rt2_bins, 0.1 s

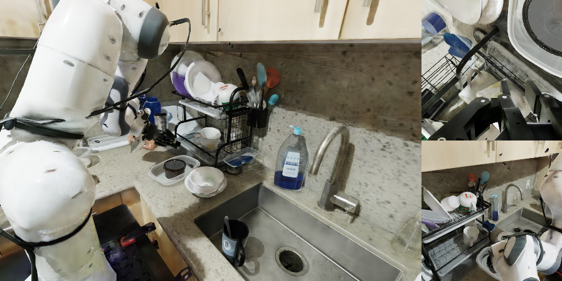R 482 317 149, 73 -41 -54, -4 77 -64, 26. Camera 8 -404 562, 63 66 -41, 73 -69 2

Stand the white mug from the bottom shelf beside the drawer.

0 141 123 135 157 122 115 176
